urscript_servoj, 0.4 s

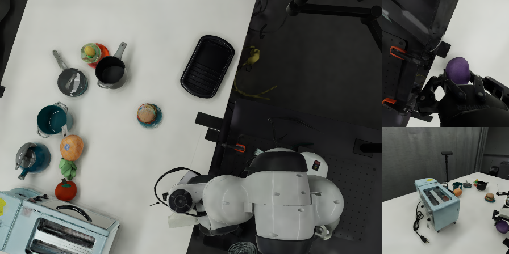R joints -12 8 26 -166 -12 174 93, 318 115 41, -1 5 -100, 92 40 1, 60. Camera 328 -43 1361, 2 -7 -100, -97 -25 0
servoj([-0.2043, 0.1448, 0.4540, -2.8992, -0.2036, 3.0360, 1.6147])
rq_move(69)

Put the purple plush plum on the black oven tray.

servoj([-0.2515, -0.2452, 0.4816, -2.9830, 0.3087, 2.7570, 1.0821])
rq_move(194)
